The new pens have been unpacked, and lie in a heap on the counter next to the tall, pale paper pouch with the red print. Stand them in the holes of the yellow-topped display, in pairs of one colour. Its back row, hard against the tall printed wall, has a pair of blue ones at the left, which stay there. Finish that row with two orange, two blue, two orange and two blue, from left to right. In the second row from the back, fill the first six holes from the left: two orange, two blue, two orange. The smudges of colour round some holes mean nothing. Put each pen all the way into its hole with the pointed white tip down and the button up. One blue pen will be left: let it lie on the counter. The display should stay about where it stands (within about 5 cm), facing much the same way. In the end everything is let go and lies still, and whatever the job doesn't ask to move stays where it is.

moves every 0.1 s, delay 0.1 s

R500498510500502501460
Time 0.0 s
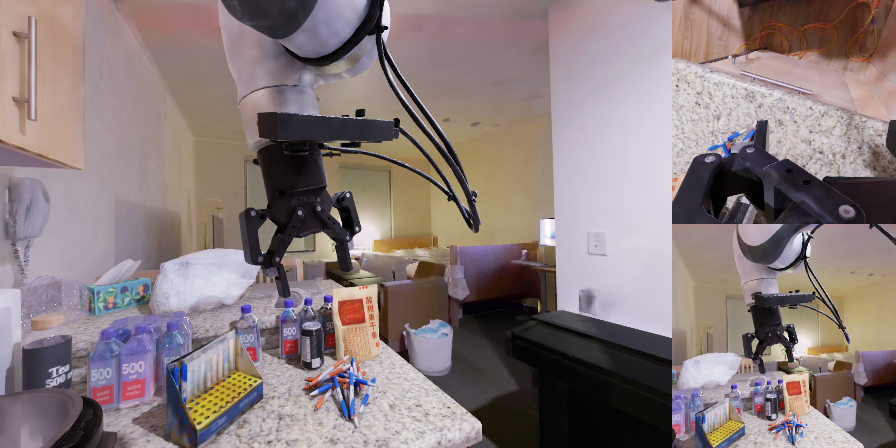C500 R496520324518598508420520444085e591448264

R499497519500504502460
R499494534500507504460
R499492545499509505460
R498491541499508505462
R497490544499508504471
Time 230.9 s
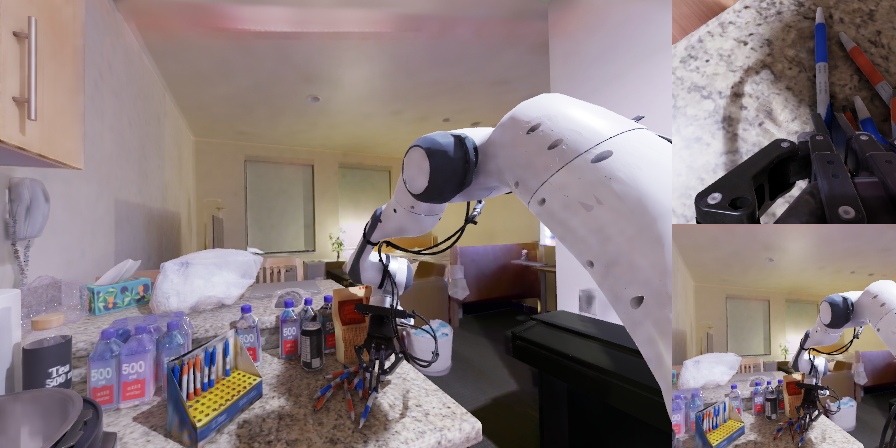C500 R521600401475576440407498537012e555477346

R519430533512488508490
R523433540515486509490
R525438543516484510490
R524443544516483509490
R523447544516482508490
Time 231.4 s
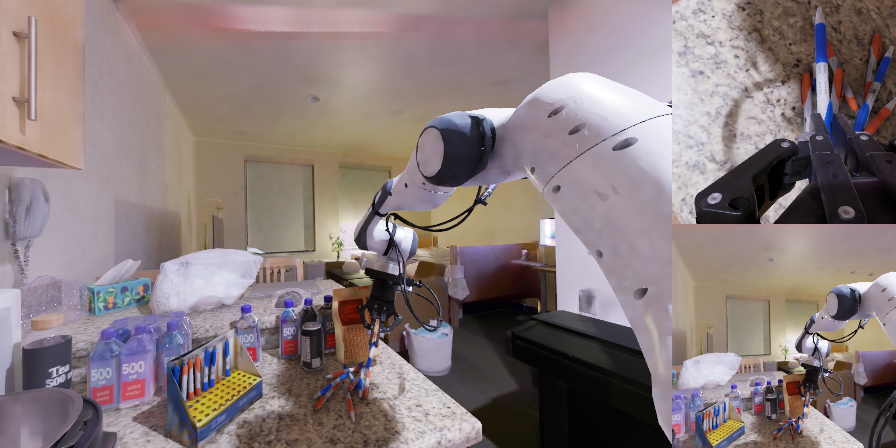C500 R524580417470582452405480524012e561471342

R517461527511486505490
R512474511505490502490
R508485498500494499490
R506490492498496498490
R506492491498497497490
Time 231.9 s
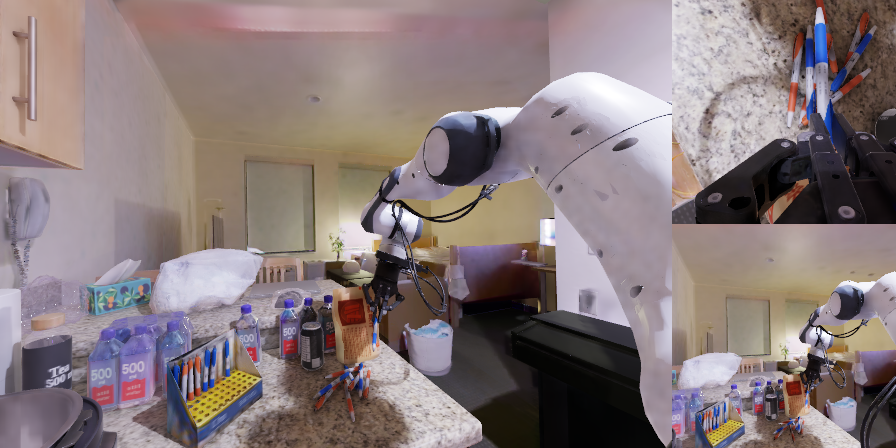C500 R528569430468586461406468508012e564471343

R507492492498497497490
R507492494499498498490
R505493496
R503494497
R502496497
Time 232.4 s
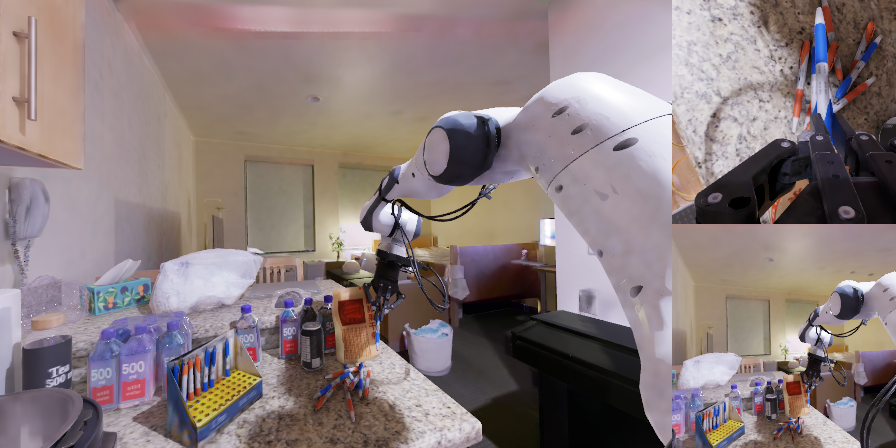C500 R529568428471586459405470506012e564471343

R501497497
R500499498
R500500498
R500501497
R500501497
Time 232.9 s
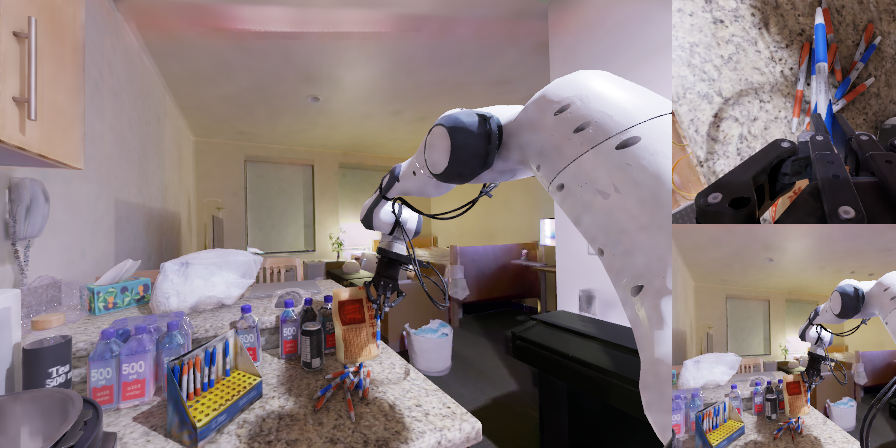C500 R529567428471586459405470506012e564470343

R500501498
hold
hold
hold
hold
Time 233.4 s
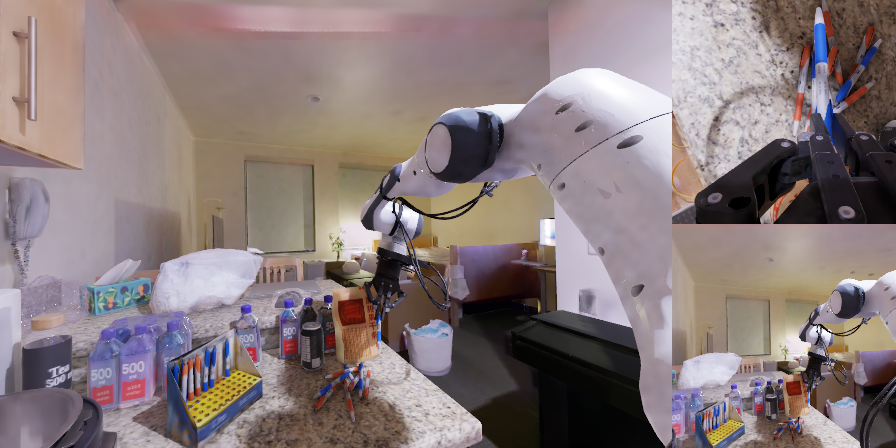C500 R530567427471586458405470506012e564470342

hold
R489497500506496504490
R479493498512492508490
R470488494517488512490
R465485490519487514490
R464483486520486514490
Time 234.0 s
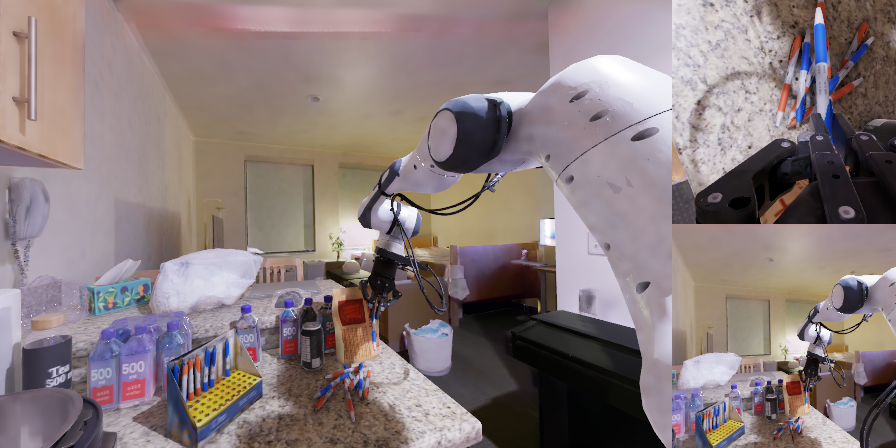C500 R524565428468588465407464494012e564466338

R466483484520486514490
R467484483521486514490
R469485482521486513490
R470485481522486513490
R470485480522487512490
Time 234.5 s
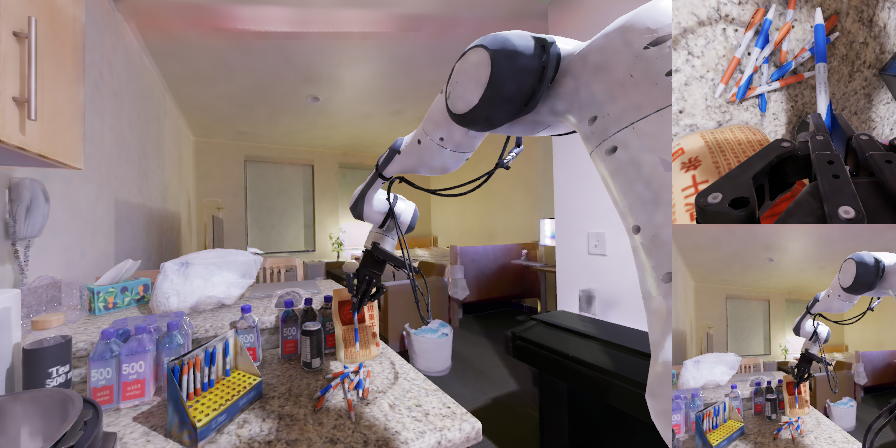C500 R512559423459589481417455467012e566457326

R470485479523487511490
R471486479523487511490
R470487478524487510490
R471487477524487509490
R470489476524487508490
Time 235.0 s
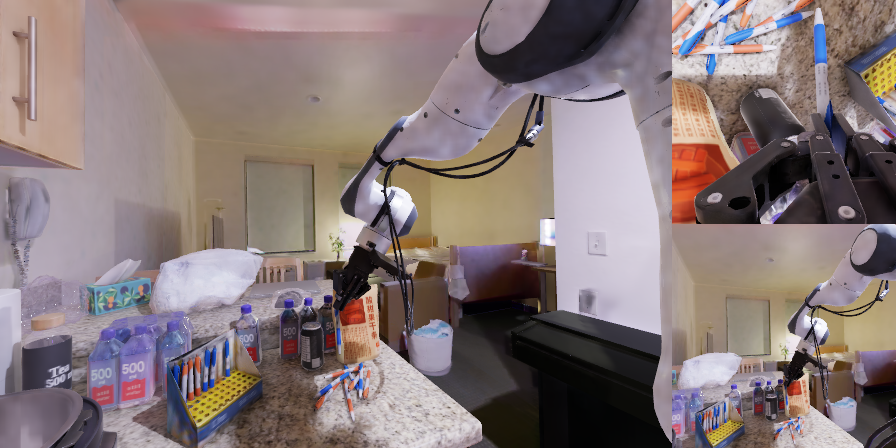C500 R501555416450586496430457443012e567451314

R468489476524487508490
R466491476524487508490
R464492476525488507490
R474494484518492505490
R473496485516493504490
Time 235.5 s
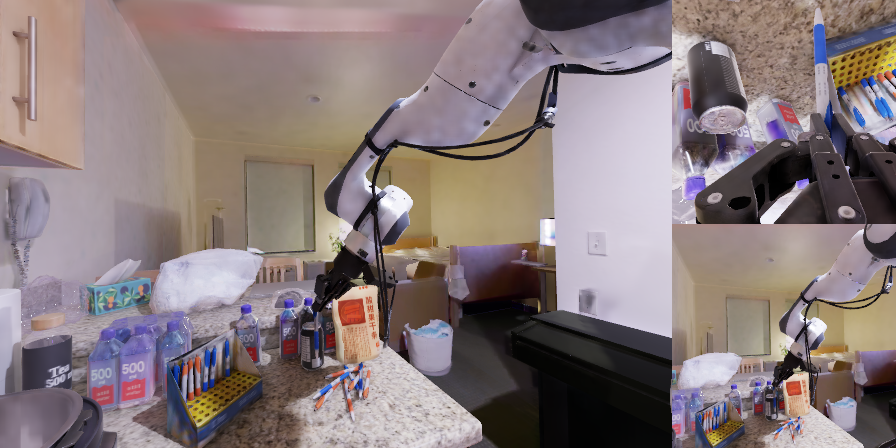C500 R487552407441580511446471421012e568448303

R469496488516493504490
R465497488516493505490
R459499489515493505490
R455501491515493505490
R453503494515494504490
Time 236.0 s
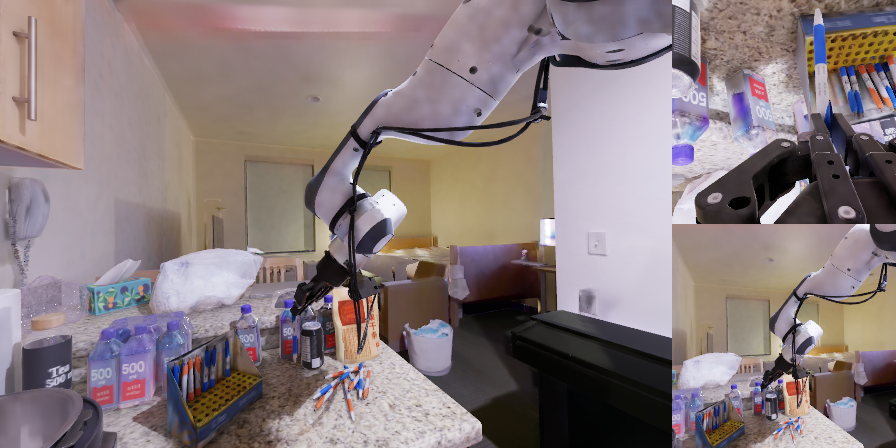C500 R474551398434572520457486411012e566447299

R461505500511495503490
R458507508511495503490
R454508516512495504490
R448510520513495505490
R455511519510497504490
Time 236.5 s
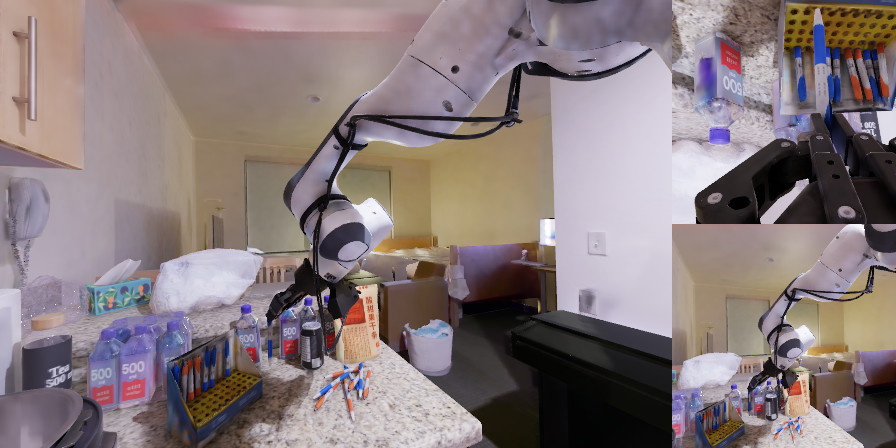C500 R461551393429566525465498406012e562448302

R457514524509497504490
R460514527508498503490
R462513529508498503490
R465513528506499502490
R470513526505500502490
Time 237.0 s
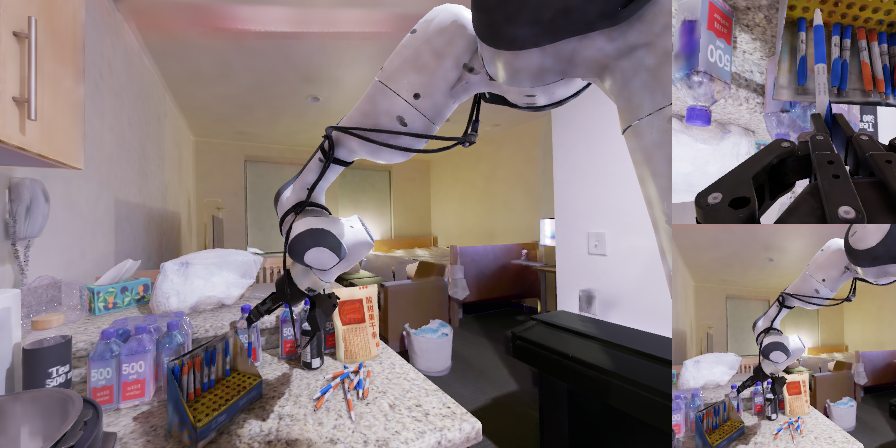C500 R448555396425560527471506405012e555452309

R474512523504501501490
R480510521503501501490
R483509519
R485508518
R486509518
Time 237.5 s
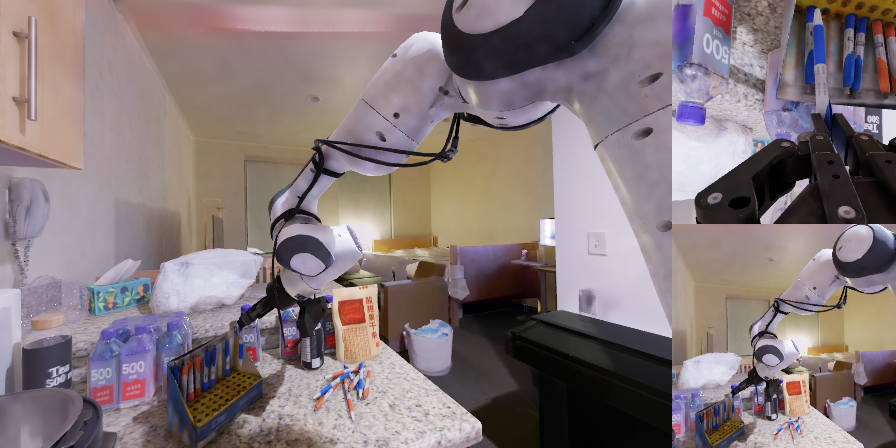C500 R443557399423558527473508404012e551456314

R487508517
R487509517
R487509517
R489508515
R491507514
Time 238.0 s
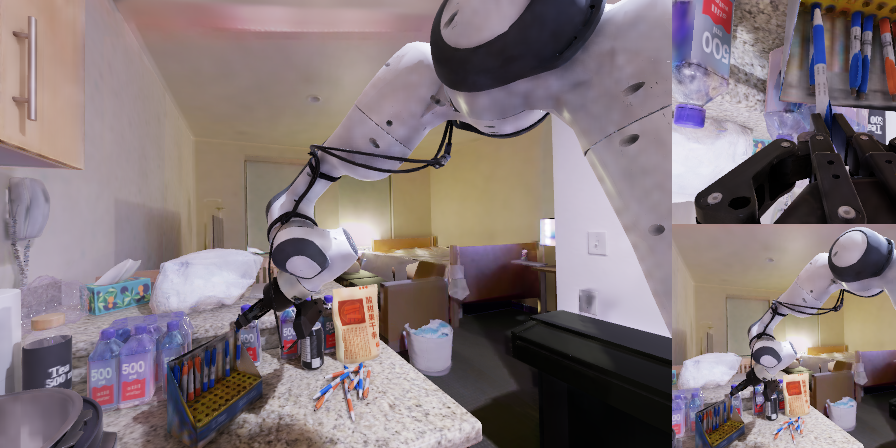C500 R440559401423558527473508404012e549457317

R492506513
R493505513501503500490
R493504512
R494504510
R495504507
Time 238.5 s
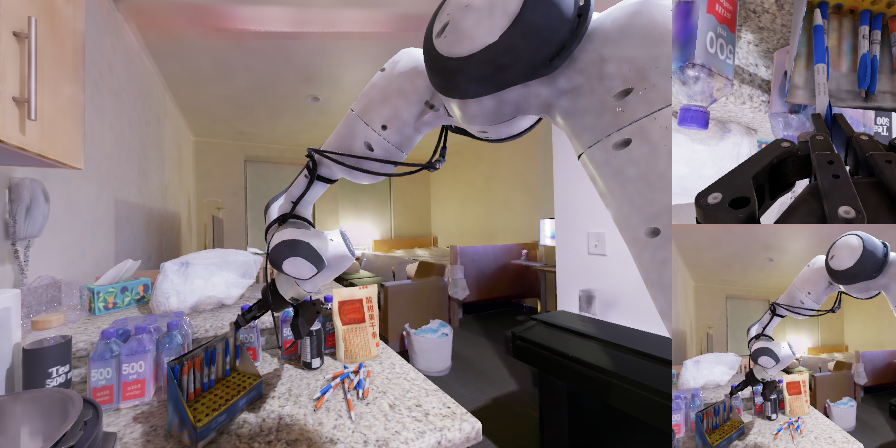C500 R439559403424558528471509405012e548459318

R497503505
R499501502
hold
R501498499
R501497498
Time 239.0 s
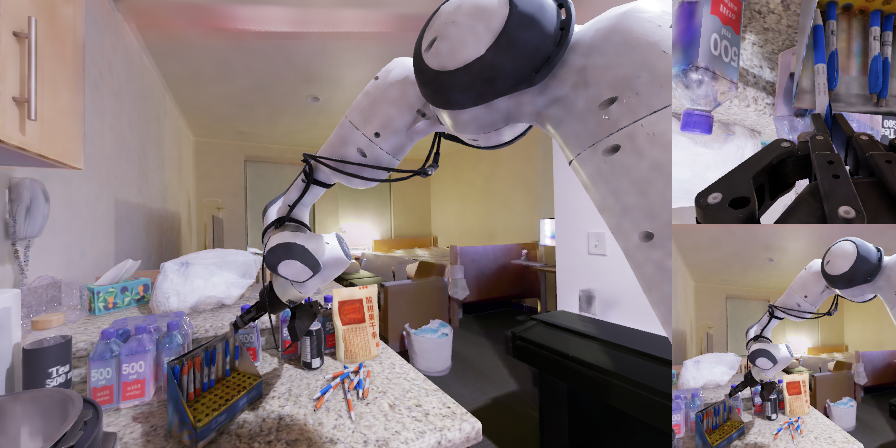C500 R438561405424558530470509405012e546460319

R502498498
R502498498
R502498498
R502498498
R502498498
R502498498
R499500499
R497502500
R495504501
R494506502
R494509503
R494512504
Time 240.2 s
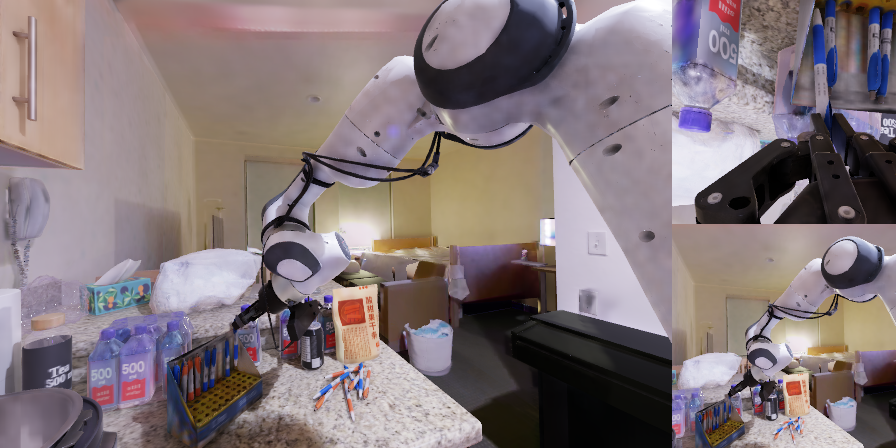C500 R437560405424558529471509405012e546460319

R494513505
R494511505
R494509506
R494506506
R494505506
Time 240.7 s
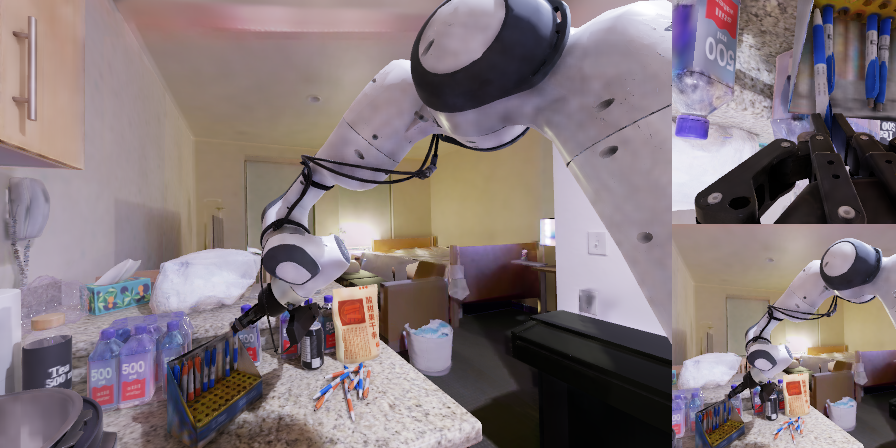C500 R437562404424558529470509405012e545461320

R494505505
R495505504
R496505503
R498503502
hold
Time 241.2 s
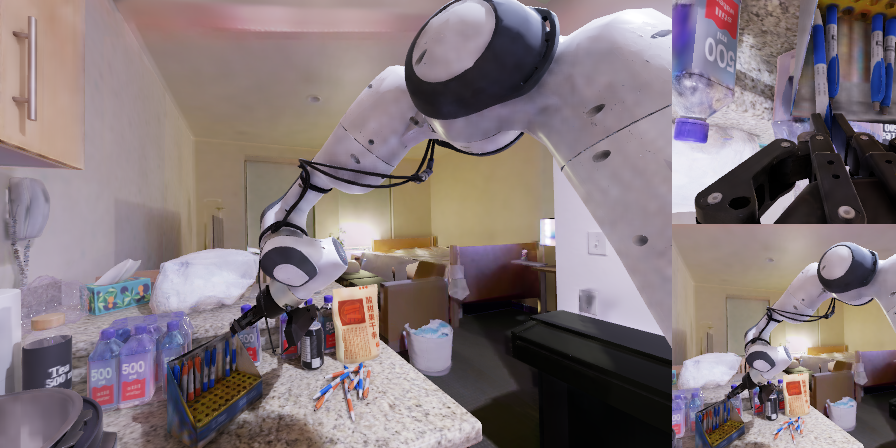C500 R436563405424558529470509405012e544462321

hold
R501498500
R501498499
R501499499
R501499499
R501499499
R501499499
R501499499
R501499499
R501500499
R501501499
R501503499
R501504499
R501506499
R501507499
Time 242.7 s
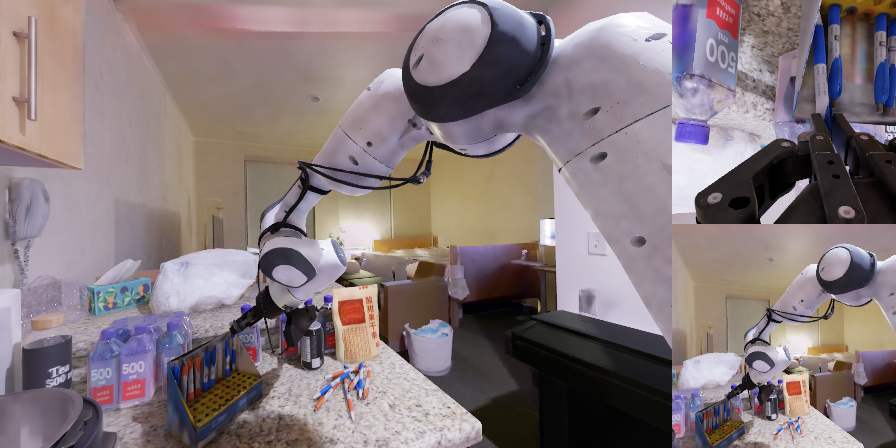C500 R435564406424558530470509405012e543463321

R501509499
R500510499
R500510499
R500508500
R500506500
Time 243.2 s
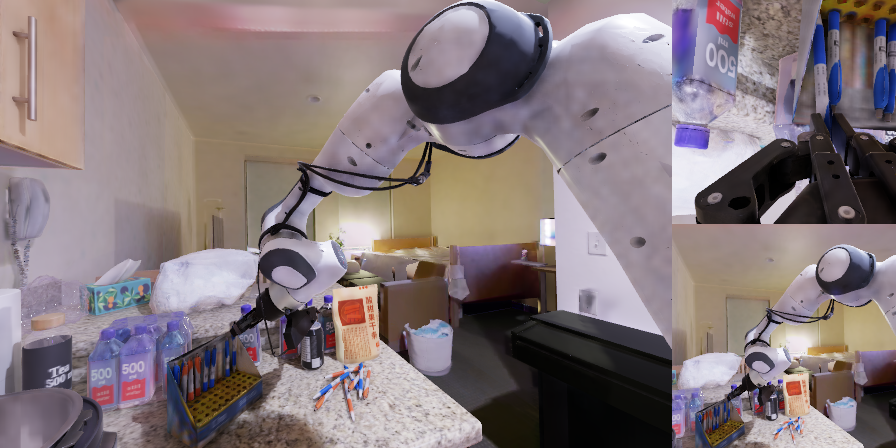C500 R435565406424558530470510405012e543463321

R499505500
R499504500
R499504500
R499504500
R499503500
R499503500
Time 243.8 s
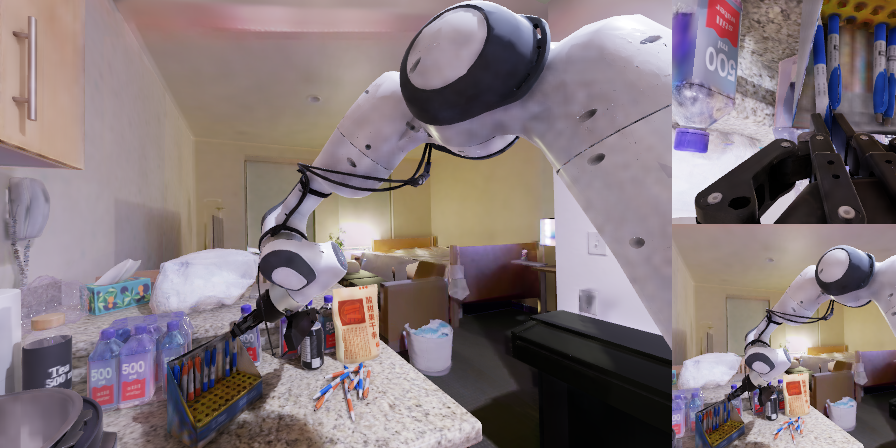C500 R436566406424558530470510405012e543463322

R499502500
hold
hold
R499498501
R499498500
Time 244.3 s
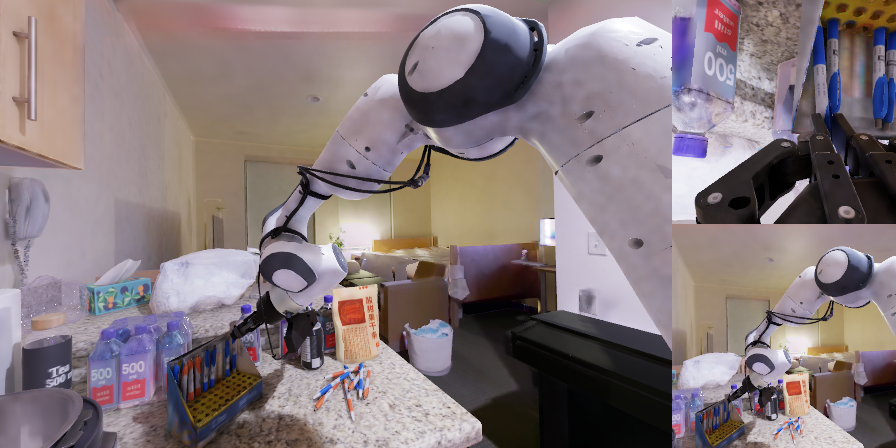C500 R436567406424558529470509405012e543464322

R499498500
R499498501
R499498501
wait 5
R500503500
R499505501
R499508501
R499509501
R499509502
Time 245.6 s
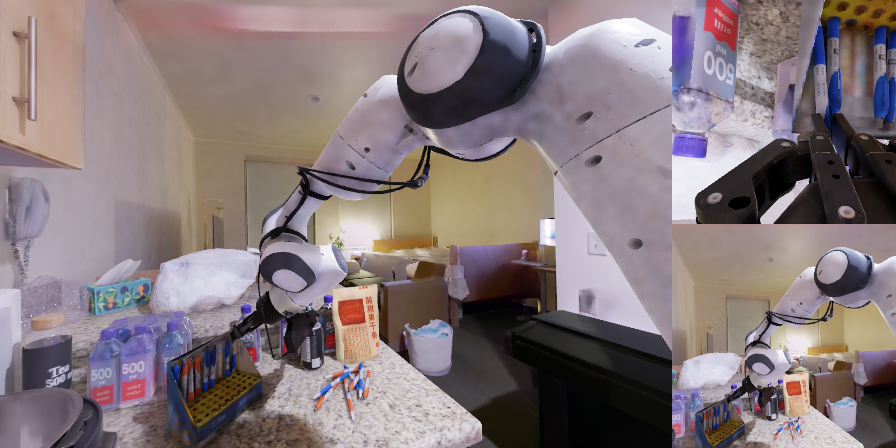C500 R435567406424558529470509405012e542464322

R498509502
R498506502
R498504502
R499502501
R499501501
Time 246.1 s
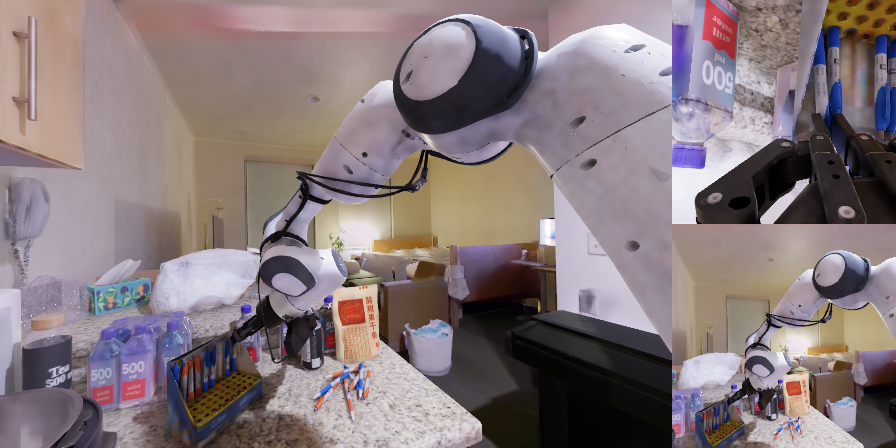C500 R435570406424558529470509405012e542465323

hold
hold
hold
hold
R499501500500500500514
R500501500500500500505
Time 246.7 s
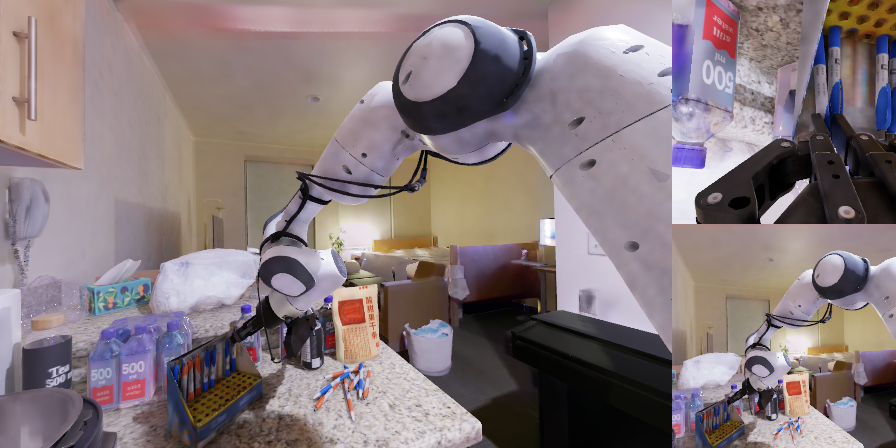C500 R435570406424558529470509405012e541465323

R500500500500500500505
hold
hold
hold
hold
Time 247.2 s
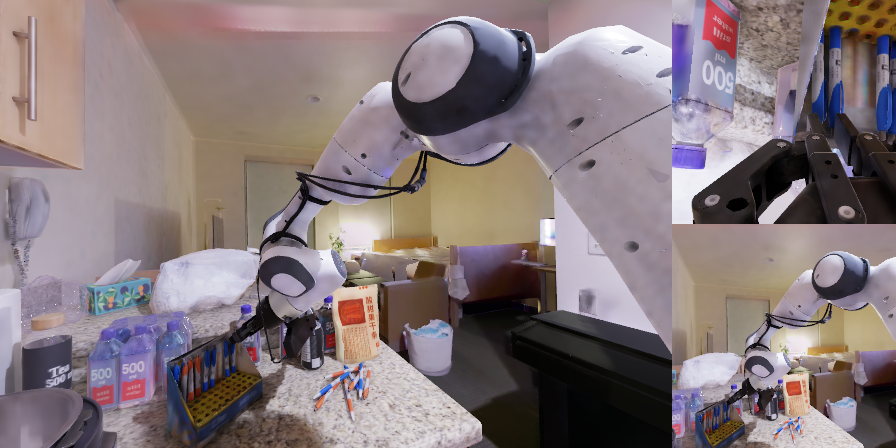C500 R435570407424558529470509405016e542465323

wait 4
R502496499
R504492498
R509484496499500500500
R515476494497501500500
R528471490490504499507
R541471486484507499507
R551479487479509498505
R555487488476510497500
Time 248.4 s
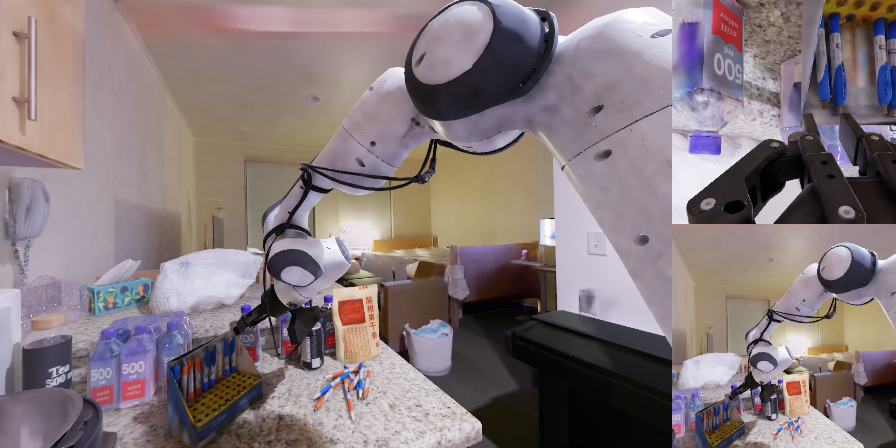C500 R440563407425560528466501406023e545461320

R555496490475511497500
R554502492474512496500
R553505494474512496500
R552506496474513496500
R552507498475513495500
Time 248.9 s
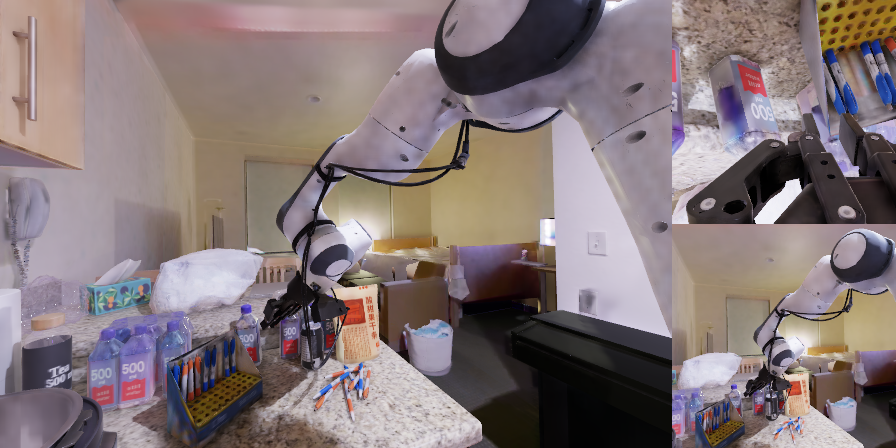C500 R456563409431570519453476415023e553456317

R552507499475514495500
R552507499476514494500
R552507500476515494500
R552507500477515493500
R552507501477515493500
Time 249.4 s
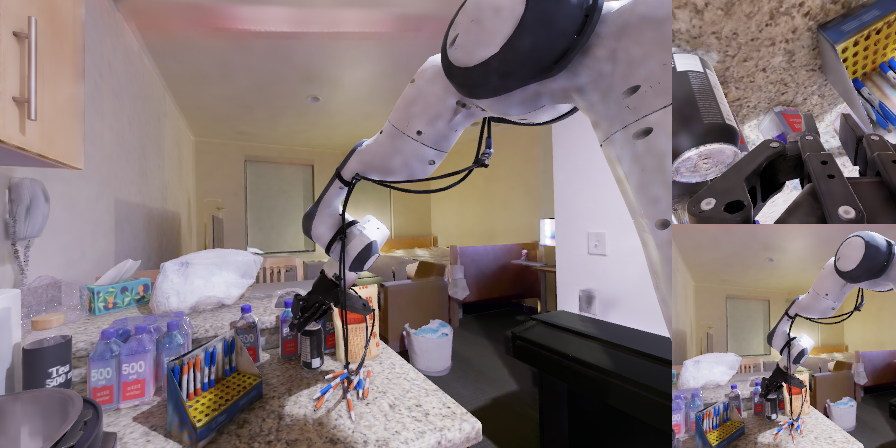C500 R474567413438578509437457435023e557455318

R538504498483511494500
R538504499484511494500
R539505501483512493500
R533503501486510494500
R537505505485511493500
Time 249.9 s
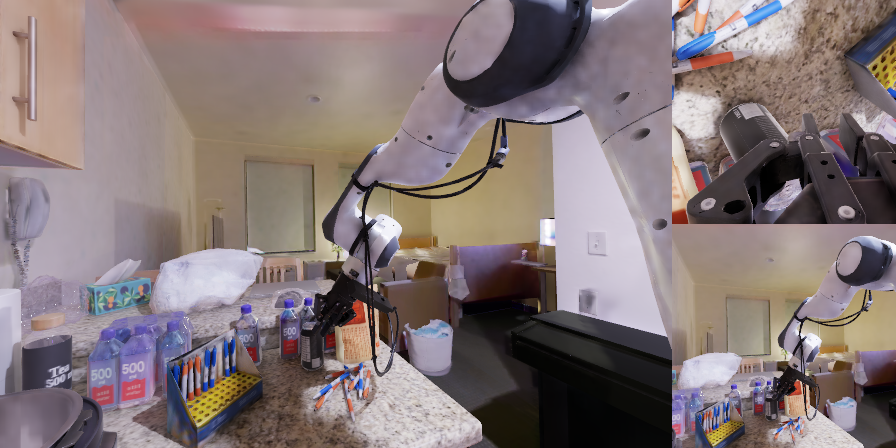C500 R487571415444583501427450454023e560455320

R540507507484512492500
R536507507486510492500
R538511510485511492500
R540513511485512491500
R535513510486511491500
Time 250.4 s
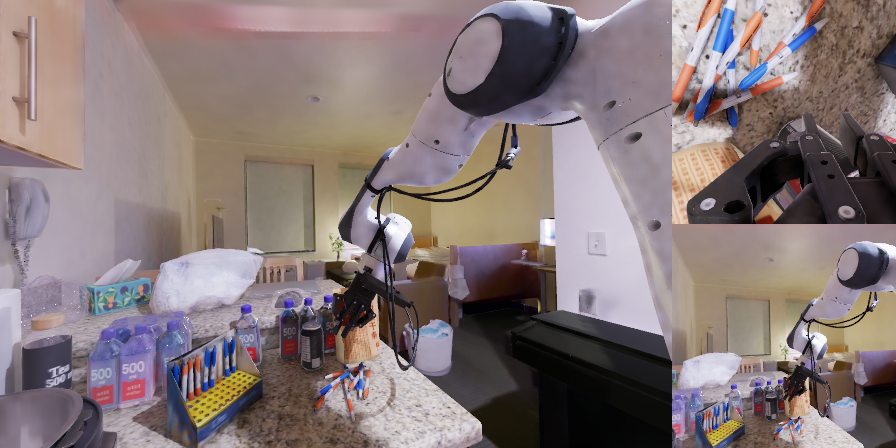C500 R502573417450586493417450474023e562456322

R536516510486512490500
R533518510485512490500
R530518509486511491500
R522520507488509491500
R515521506490508492500
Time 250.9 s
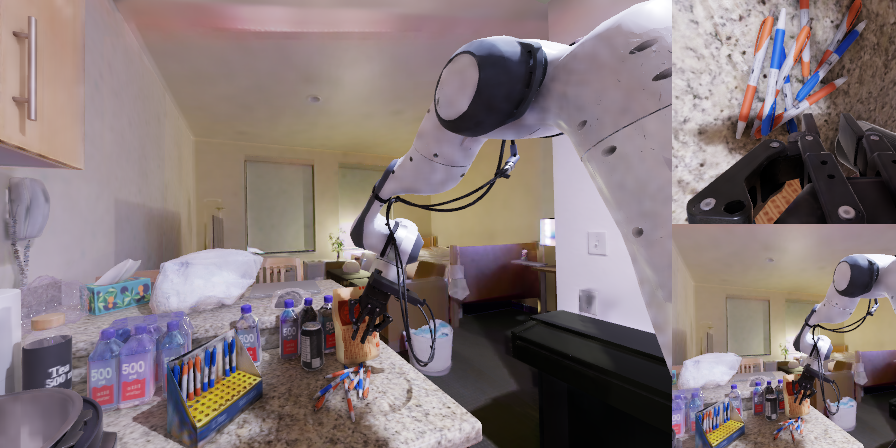C500 R514578420456589486411455491023e562459327

R508520504492507493500
R506518503493506493500
R505514502494505494500
R505511501494504494500
R505510501494503495500
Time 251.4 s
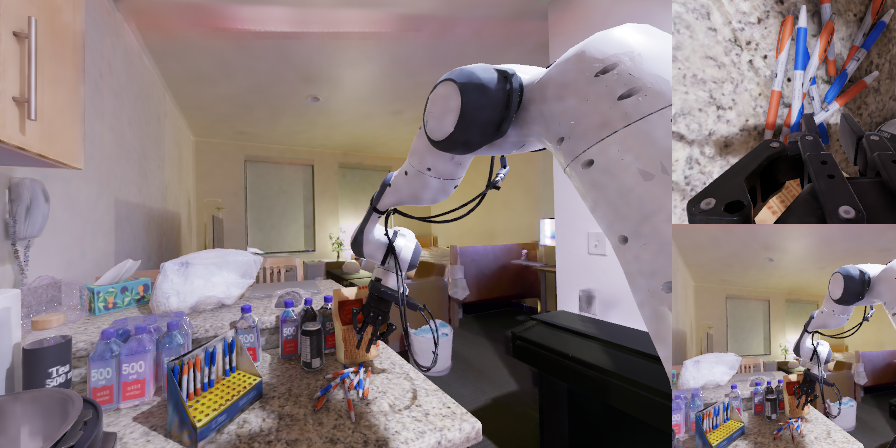C500 R517586422461590482408460502023e560463332

R505509501495503495500
R505510501495504495500
R505507501496503495500
R505504500496502496500
R504501500497501496500
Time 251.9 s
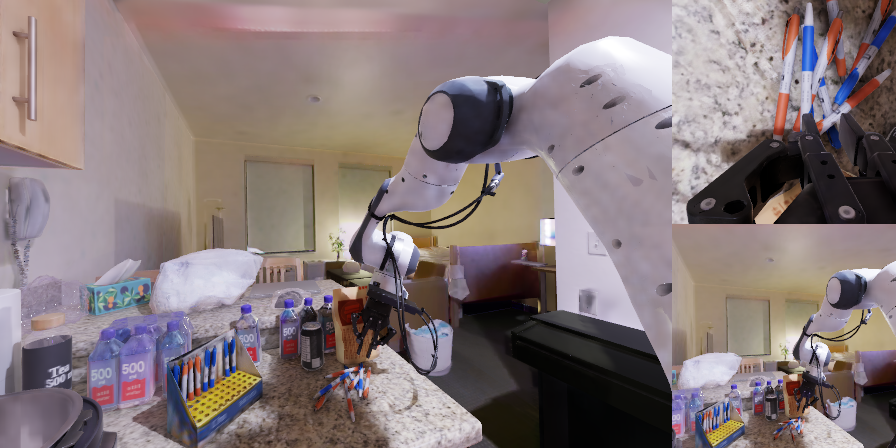C500 R517589422462590480407463506023e559465334

R504500500497501497500
R504500500498501497500
R504500500498501497500
R503500500498501497500
R502500500
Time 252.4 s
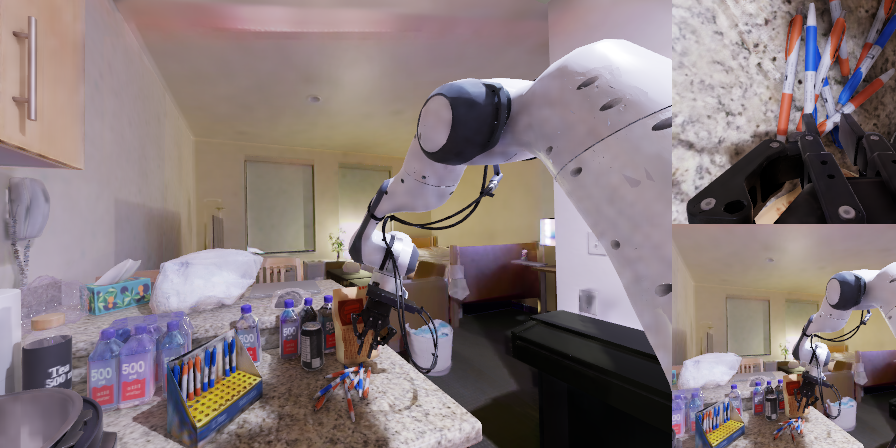C500 R518589422464591479407465507023e558465335

hold
hold
hold
hold
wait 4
R497508500
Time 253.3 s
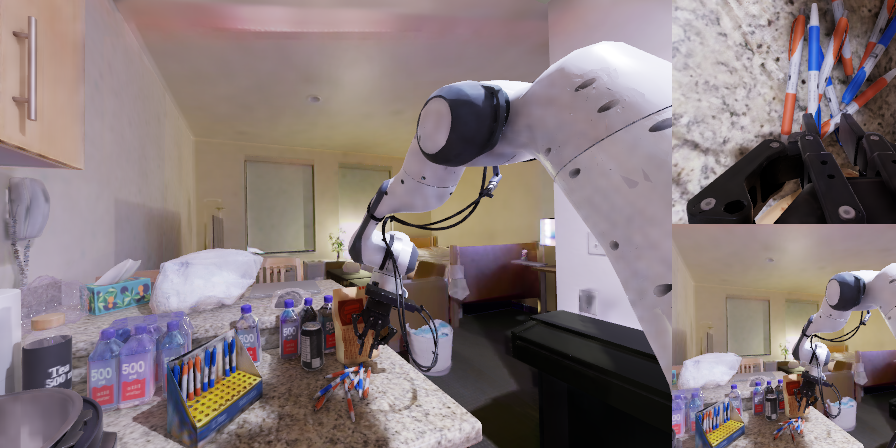C500 R518589422465591478406466508023e558466336

R496515500501501501500
R496520501
R496521503
R495519504
R494516505503501501500
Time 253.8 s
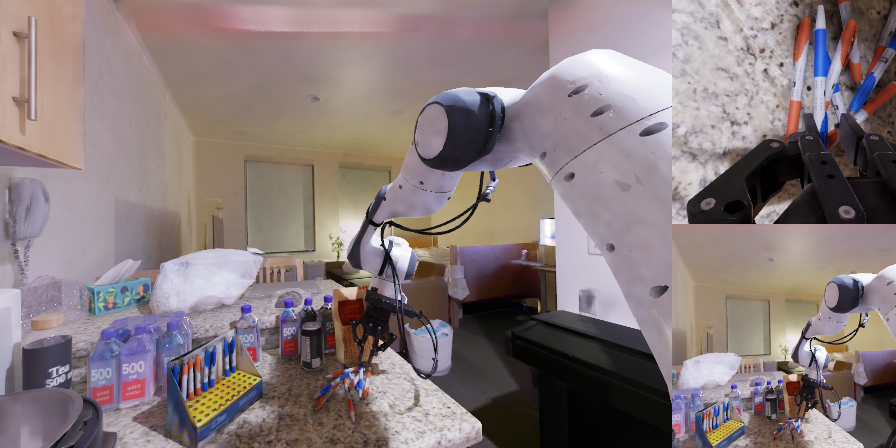C500 R518594421466591477406467508023e558467337

R494512506503501502500
R494510507503501502500
R494510507503501502500
R494509507503501502500
R494509506503502503500
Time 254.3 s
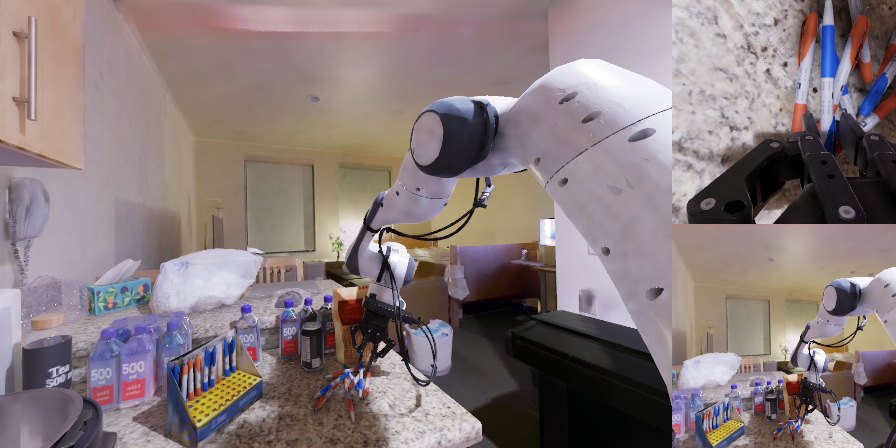C500 R517598421467591476406468508023e557469339

R495508506503502503500
R496506506503501502500
R497504506503501502500
R497503506503501502500
R497502506503501502500
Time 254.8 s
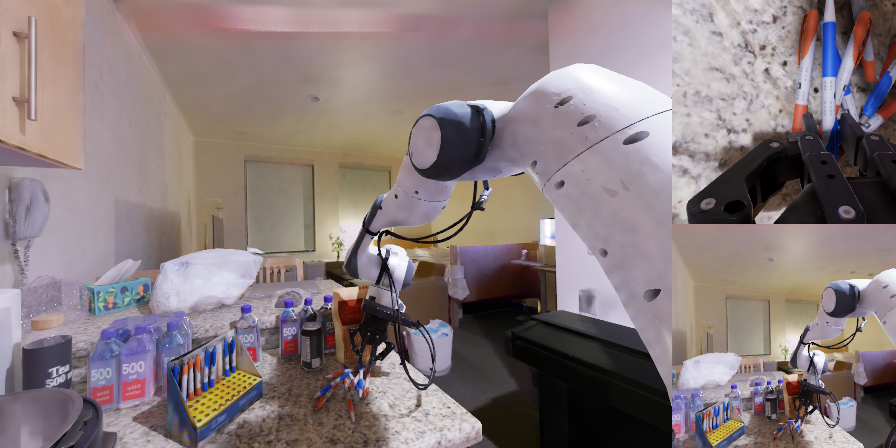C500 R516599421467591476406468509023e556470340

R497502506503501502500
R497503504503500502500
R498502502
hold
hold
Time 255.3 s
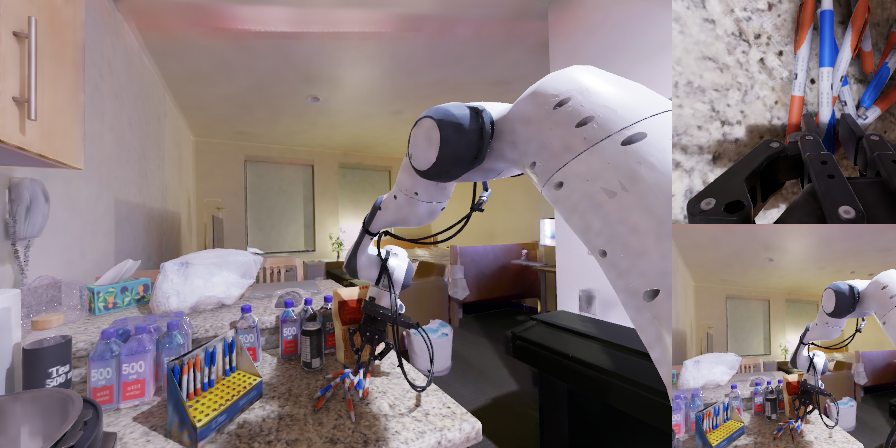C500 R516600423465591479406466509023e556470340

hold
R500500498
R500500498
R501500498
R501500498
R501499498
R500499498
R500499498
R500500498500500500477
R500500498500500500477
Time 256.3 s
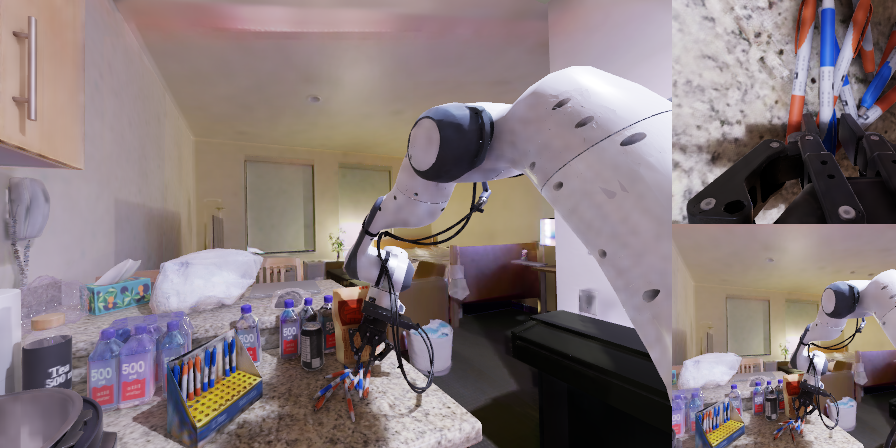C500 R516600423464591479407465508022e556470340

R500499498500500500481
R500498499500500500488
R500498499500500500488
R500498500500500500488
R500498500
R500498500
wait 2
